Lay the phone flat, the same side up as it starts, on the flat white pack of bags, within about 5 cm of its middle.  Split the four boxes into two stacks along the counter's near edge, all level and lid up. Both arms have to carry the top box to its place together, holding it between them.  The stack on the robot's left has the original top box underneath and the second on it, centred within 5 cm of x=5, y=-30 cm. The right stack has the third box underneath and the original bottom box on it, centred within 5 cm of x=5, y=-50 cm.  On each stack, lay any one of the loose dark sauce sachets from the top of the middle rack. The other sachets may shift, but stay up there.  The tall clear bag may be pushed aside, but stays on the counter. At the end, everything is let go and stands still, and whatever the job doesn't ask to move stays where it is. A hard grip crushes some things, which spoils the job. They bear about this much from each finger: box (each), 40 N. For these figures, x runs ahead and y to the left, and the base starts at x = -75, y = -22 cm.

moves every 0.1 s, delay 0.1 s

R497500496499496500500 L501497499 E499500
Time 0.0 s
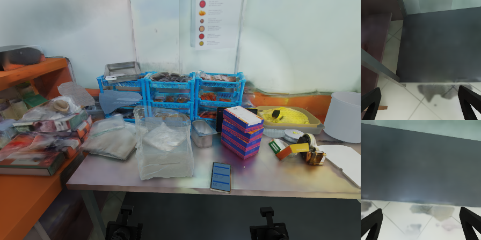C529 R591694362508563577599486501089e584661212 L448694364491563578599515499089e455661213 E500529

R492502491498491500500 L499493498501501500500
R489502485497484500500 L500488497
R489503479496480499500 L501487496501502499500
R489505475495477499500 L501485494501502498500
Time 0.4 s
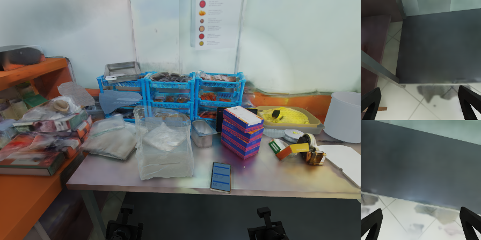C529 R586694360495564576598487517089e592659210 L449691364492562578599514498089e455661212 E500529

R489504474495476498500 L500482493502502499500
R487502475496475498500 L501478492502502499500
R486501475496475499500 L502477491502503498500
R487501475495475499500 L503475491502503498500
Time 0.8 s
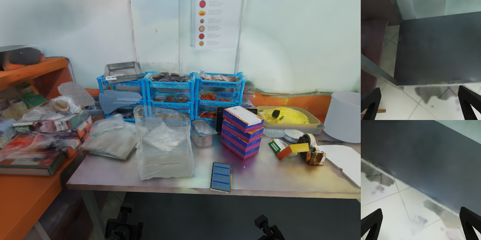C529 R579695350471569566586488549089e612654208 L451684361496561580599513495089e453660210 E500529

R488501476495475498500 L501474490503503498500
R487501478496476499500 L502474490503503498500
R487498481497476499500 L502474490502503498500
R488499481497476499500 L502474490502504498500
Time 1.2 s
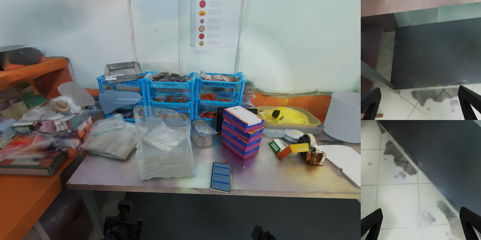C529 R571696339451573547563493577089e628646211 L454674358502558581599510491089e451660206 E500529

R487500480496475498500 L502473491503504498500
R489501481497476498500 L501474490502503499500
R488499483498476498500 L503475490502503498500
R488500485499476498500 L504473490502503498500
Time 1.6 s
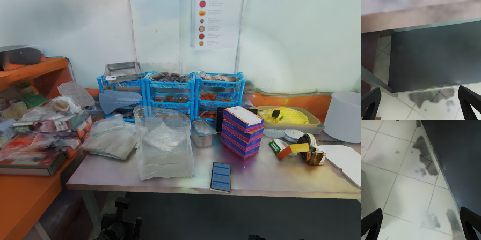C529 R564696330439576524532497595089e638640218 L456665354507556583599508486089e448659203 E500529

R486501485499476497500 L503473490502503498500
R486500488500476497500 L503473490503504498500e484496495
R486500488501476498500 L503473491503504498500e483496495
R486500490502476498500 L501475490502503499500
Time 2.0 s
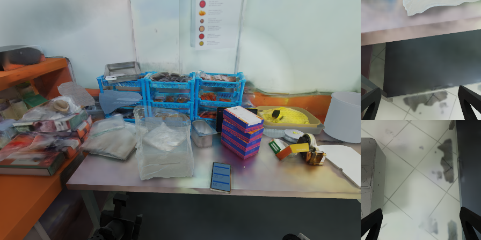C529 R558697322438578500497497600089e640636227 L459654350514553584598505481089e445659202 E500529

R486501489502476497500 L502474491502503499500
R484501490502476497500 L504473490503503498500
R483500491503476497500 L505473490503504498500
R480500491503475498500 L504474490502503498500e485496498
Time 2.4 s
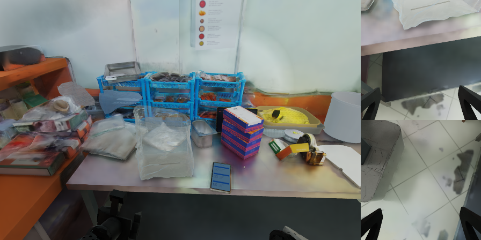C529 R554699317445582482463496593089e639636236 L461644347518550585597503477089e441658200 E500529

R479501489502475498500 L503473491502503499500e482495500
R480501489502476498500 L502473491503503500500
R480500489502476498500 L503473491503504499500
R480501489502475498500 L504475491502504498500
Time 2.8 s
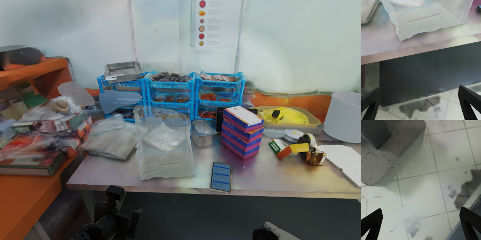C529 R547700311458584467433496574089e634636244 L463634343523547585596502473089e437656200 E500529

R480501489502475498500e488497528 L503477492502503498500
R479501489502476498500e489494530 L502479493502502499500e476492502
R482499491503476498500 L502481494502502499500e469490502
R483497496503478498500 L500484495
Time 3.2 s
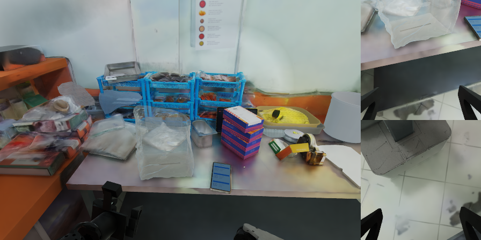C529 R541702304475586456411498546089e630636253 L465626340528544585595499469089e433655200 E500529

R482499493502479498500e488493528 L500487496501502500500
R484501491501484499500e493489527 L502490497
R490499496501488499500 L500492498
R496496506502495500500 L498494499
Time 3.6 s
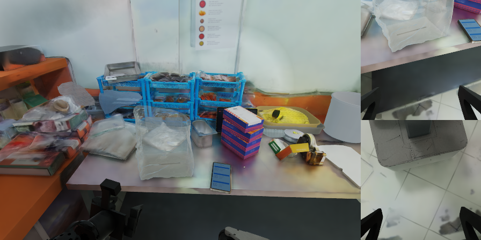C529 R536703300489588453402500522089e626634262 L466623339531543585594499467089e426653201 E500529

R497497504e499495508 L498497499
R498500499e500497505 L499498500
R499501498 L499498500
L499498500
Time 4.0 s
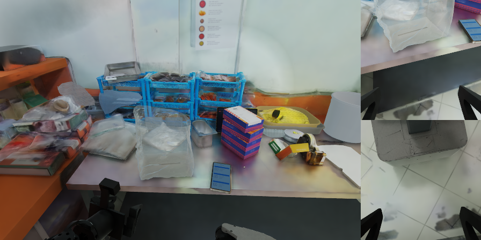C529 R535701303490589455402499519089e626632265 L465622338530543585594499467089e423652201 E500529

hold
hold
R500501498
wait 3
E500628
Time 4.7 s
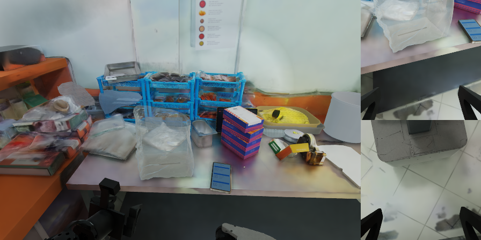C529 R535701303490589455402499519089e626632265 L465622338530543585594499467089e423652201 E500532

E500628
E500586
E500521
hold
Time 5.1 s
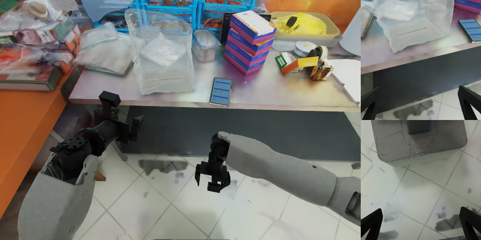C555 R530692298490589455402499519089e622623260 L461613333530543585594499466089e419643196 E500555

hold
R500493500e499493501 L500493500e499492499
R500486500e499486501 L500486500e499485499
R502482501e499480500 L500481500e503480498
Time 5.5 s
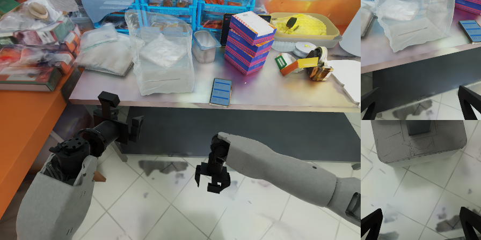C555 R530692297490588454402499520089e622622260 L461612333530543585594499467089e418642197 E500555

R501477502e498475499 L501478501e508477497
R500475502e498474500 L502477500e506476497
R500475502e499476501 L500478500e501476499
R500477501e498476500 L500479500e504477497
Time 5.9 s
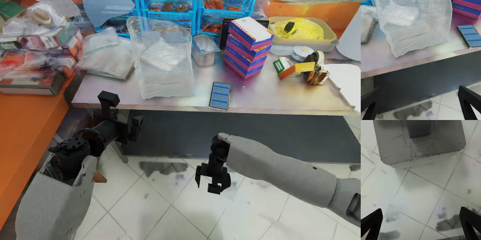C555 R530691298490588454402500521089e621621260 L461610335531543585594499466089e416641199 E500555

R500476501e498474500 L501477500e508476496
R500475501e498474500 L502477500e505475497
R501478502e498476500 L500479501e506476497
R501477501e497474499 L500477501e509475496
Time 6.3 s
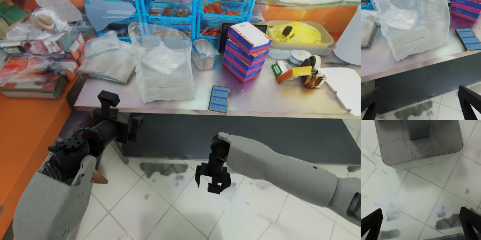C555 R531691297490588454402500520089e622622260 L461611333530543585594500467089e416641197 E500555

R499475501e498474500 L502477500e507475496
R499475501e498476501 L501477500e502475498
R499477501e498476500 L499479500e504477497
R500477500e498475499 L500478500e508476496
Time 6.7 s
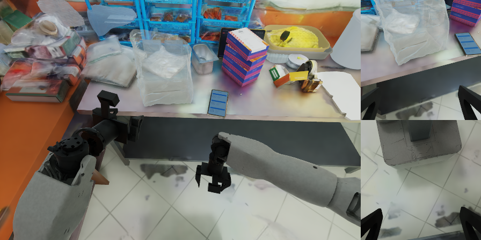C555 R529691298490588454402500520089e620622261 L459611334530543585594500467089e414641198 E500555

R500475501e498475500 L502478500e506476497
R500477502e498476500 L500478501e505476497
R500477500e498474499 L501477500e508475496
R500475501e498474500 L502477500e506475496
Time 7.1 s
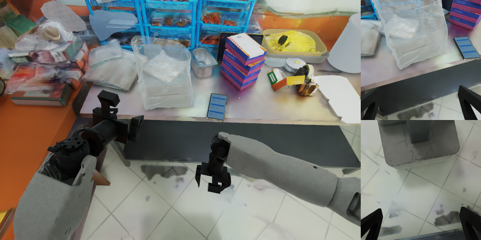C555 R530688300490589455402500521089e621619261 L460607336531543585594501465089e414638201 E500555

R499476500e498476500 L501478500e502476498
R499477501e498476500 L500479500e505477497
R500477500e498474499 L500478500e508475496
R500475501e498474500 L502477500e505476497
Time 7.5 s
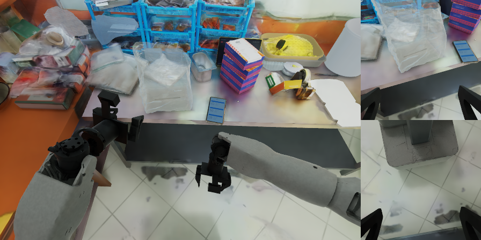C555 R529691304490589455402500520089e620622266 L459610340530543585594501466089e414641204 E500555

R499476500e498476500 L500479500e501476498
R499478501e498477500 L499479501e504477497
R500477501e498475500 L500478501e507476496
R500475501e498475500 L502477500e505476497
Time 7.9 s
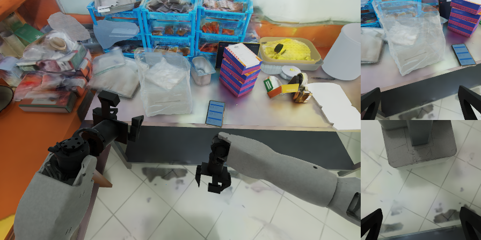C555 R531692301490589455402500521089e622623263 L461611337531543585594500466089e416642201 E500555

R500477501e498476500 L500479500e505476496
R500477500e498474499 L500477500e509475496
R499475501e498474500 L502477500e507475496
R499476500e498476500 L500478500e502476498
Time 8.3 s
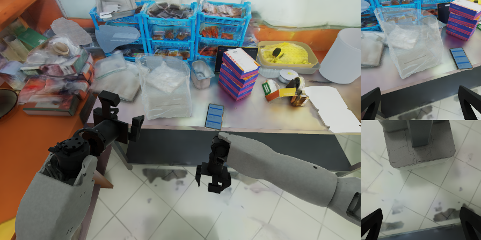C555 R529692300490589455402500521089e619622261 L459611336531543585594500466089e414642200 E500555

R500477501e498476500 L499479500e504477497
R500477500e498475499 L501478500e508476496
R500475501e498475500 L502477500e506476497
R500477502e497476500 L500479501e506476496
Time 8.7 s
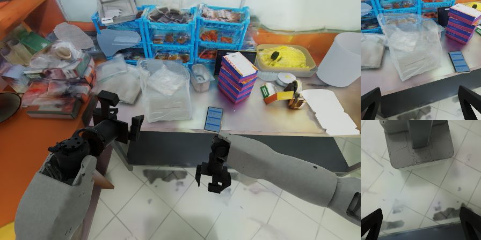C555 R531690302490589455402500520089e622621264 L461610338530543585594499467089e417640202 E500555

R500480500e497477499 L500480501e510478495
R499485501e498484500 L502488500e508485496
R500493501e498491500 L500495500e507492496
R500497501e497494499 L500498500e509496496
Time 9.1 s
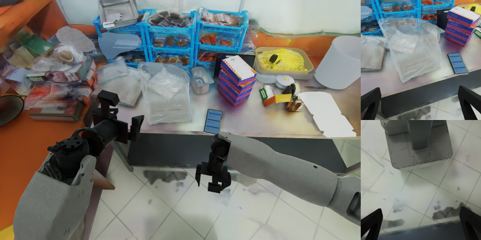C555 R532690300490589455402500520089e623621263 L462610336530543585594499467089e417640200 E500555

R500498500e497495499 Le510496495
R500498500e497495499 Le510497495
R500498500 Le510497495
R500498500 Le510497495
R500498500 Le510496495
R500498500 Le510496496
Le510496495
Le509496496
Le510496496
Le509496496
Le509496496
Le509496496
Le510496496
Le509496496
Le509496496
Le509496495
Le509496496
Le509496496
Le509496495
Le510496496
Le510496496
Le509496495
Le509496495
Le510496496
Le509496496
Le509496495
Le509496495
B505500500
B510499500
B515498499
B518498499
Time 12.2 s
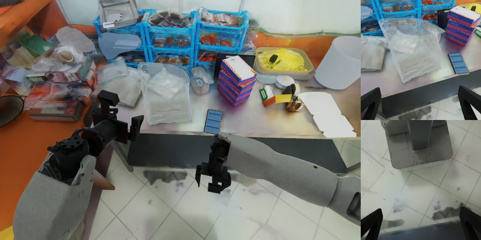C555 R532690300490589455402500520089e623621263 L461610337530543585594500467089e416640201 E500555

B519497499
B519497499
B519497499
B520497499
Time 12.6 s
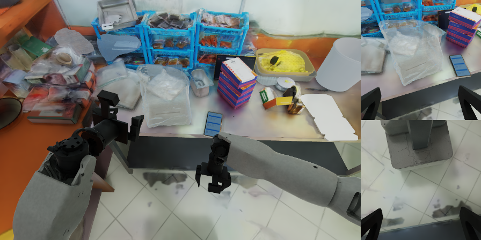C555 R532690301490589455402500520089e623621264 L462610338531543585594500466089e416640202 E500555

B520497499
B520497499
B520497499
B520497499
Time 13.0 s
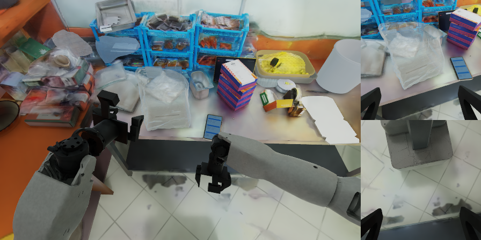C555 R528695298490589455402500520089e619625260 L458614334530543585594500466089e413644198 E500555

B520497499
B520497499
B519497498
B519497498
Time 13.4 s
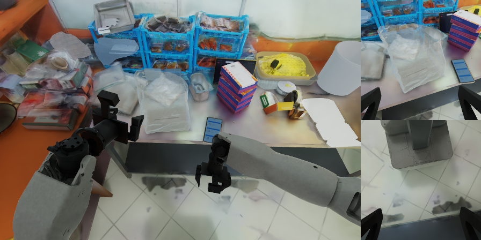C555 R531691299490589455402500521089e622622261 L461611336531543585594500466089e415641200 E500555

B519497499
B520497499
B520497499
B520497499
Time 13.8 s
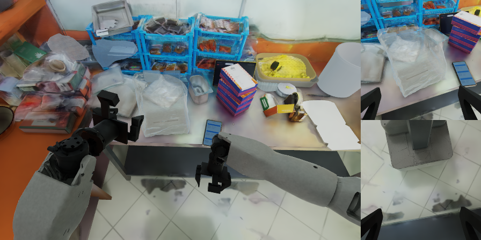C555 R533690300490589455402500521089e623620262 L463609336531543585594500466089e417640201 E500555

B520497499
B520497498
B520496498
B520496499
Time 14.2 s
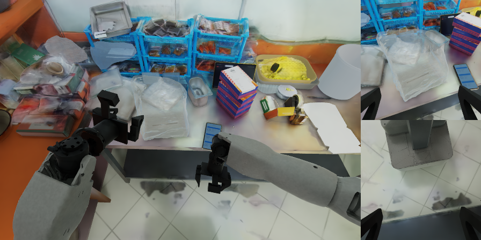C555 R531694300491589455402500520089e622625263 L461614336530543585594500467089e416644200 E500555

B519496499
B519497499
B519497499
B520497499
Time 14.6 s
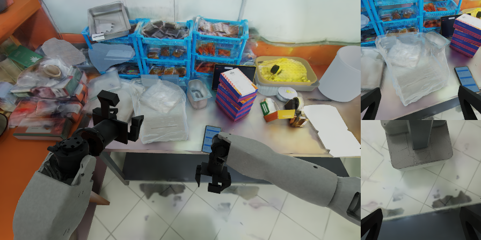C554 R531693300490589455402500521089e621624262 L461613336531543585594500466089e415643201 E500555

B520497499
B520497498
B520497498
B520497499
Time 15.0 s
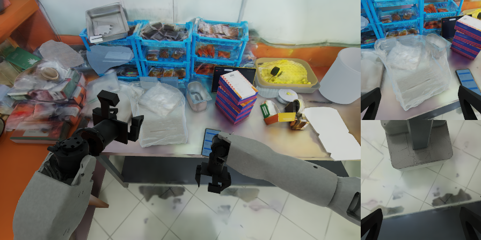C554 R529690299490589455402500520089e620621261 L459610335531543585594500466089e414640199 E500555

B520497499
B520497499
B519497499
B519497499
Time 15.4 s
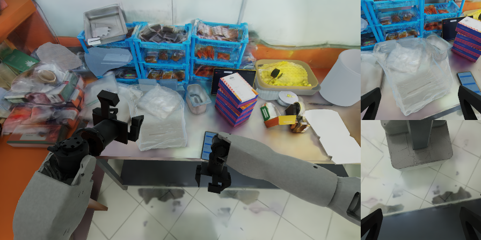C555 R532688299490589455402500520089e623619261 L463607335531543585594500466089e417638199 E500555

B519497498
B520497498
B520497499
B520497499
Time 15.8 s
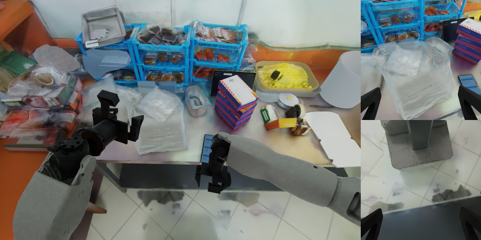C554 R535691301491589454402500519089e626622264 L464611336530543585594500467089e420641200 E500555

B520497499
B520497499
B520497499
B520496499
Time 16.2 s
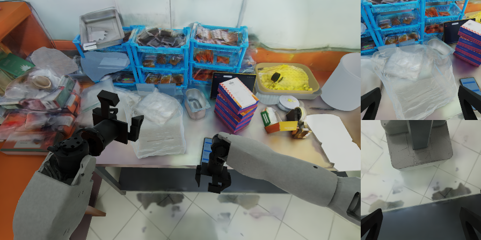C555 R527690304490589455402500520089e618621267 L457610340530543585594500467089e412640204 E500555

B519496498
B519496498
B519497498
B520497499
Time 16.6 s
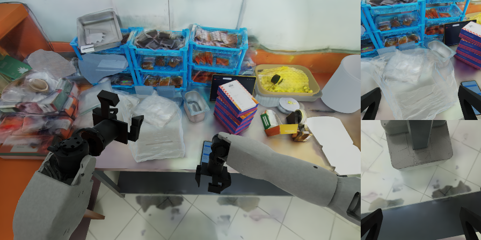C555 R531693299490589455402500520089e622624262 L461613335530543585594500466089e415643199 E500555

B520497499
B520497499
B520497499
B520497499
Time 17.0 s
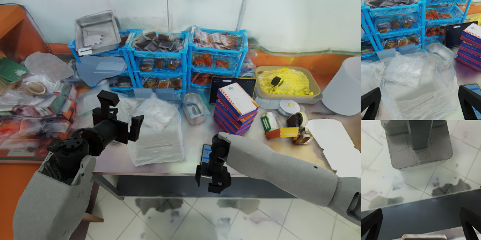C555 R527692298490589455402500520089e618622260 L457611334530543585594500467089e411642198 E500555

B520497499
B520497498
B519497498
B519497499
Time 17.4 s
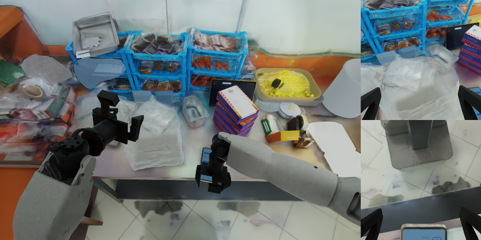C554 R529691299490589455402500520089e620622261 L459611335531543585594500466089e413641199 E500555

B519497499
B520497499
B520497499
B520497499
